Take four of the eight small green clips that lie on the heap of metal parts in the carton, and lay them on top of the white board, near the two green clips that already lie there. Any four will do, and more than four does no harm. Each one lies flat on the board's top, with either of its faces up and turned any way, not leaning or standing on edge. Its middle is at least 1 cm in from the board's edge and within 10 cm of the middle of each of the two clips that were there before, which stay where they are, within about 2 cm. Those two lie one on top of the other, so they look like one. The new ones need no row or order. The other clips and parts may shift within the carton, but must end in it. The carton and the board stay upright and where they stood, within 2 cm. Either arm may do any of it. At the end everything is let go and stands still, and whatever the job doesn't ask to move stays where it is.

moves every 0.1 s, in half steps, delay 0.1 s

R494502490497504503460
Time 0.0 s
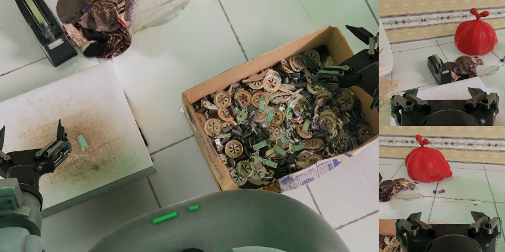C579 R560757342457558569585501552097e587707198 L432760304490561579599499513097e453703156

R486502482497508505460
R472508464489518512460e483488463
R459516451481526518460e473484452
R451524442473528518464
R450528444467532516477
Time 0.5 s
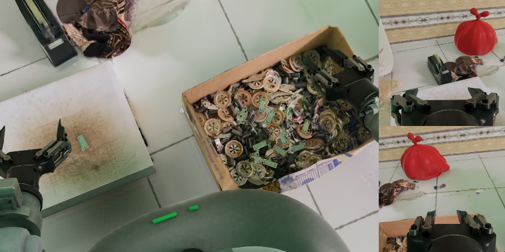C579 R555762333464564567593516534028e587704194 L432760304490561579599499513097e453703156

R454530453464534514491e663452531
R456540454457528508500e721446580
R465560444444526500500e699462620
R463582425435530498500e631486628
R467588426430530493500e564512630
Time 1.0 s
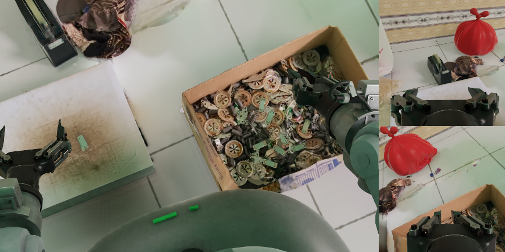C579 R547768327474578557595531501020e599702202 L432760304490561579599499513097e453703156

R472588431431528489500e503536620
R476582447438526484500e454552608
R476572465446526484500e427554595
R474566479456524487500
R480566483458522487500
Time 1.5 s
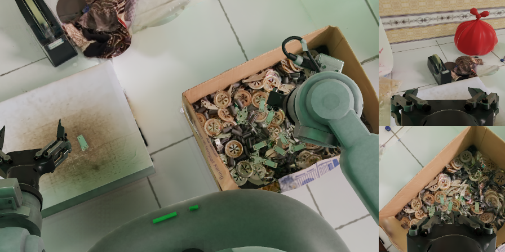C579 R543786316494599516593511466020e597710226 L432760304490561579599499513097e453703156

R481566485469518492500e461516573
R484562490481512495500e495500563
R503550488489502493500
R501536494
R500518498e518492517
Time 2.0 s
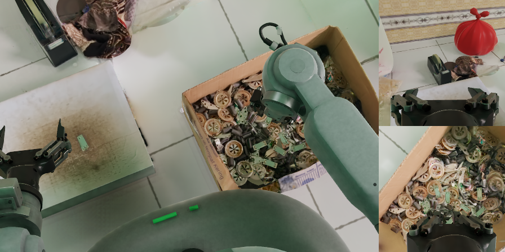C579 R540799313500600500590500457020e589713238 L432760304490561579599499513097e453703156

R498506500e518492517
R505500503
hold
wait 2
R505506505
R508512510
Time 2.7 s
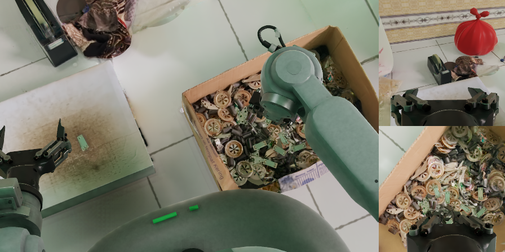C579 R540801313500600500590500457020e592712241 L432760304490561579599499513097e453703156

R516524516e529484534
R521534522e536480546
R529540516
R517540504
R504532499e515488524
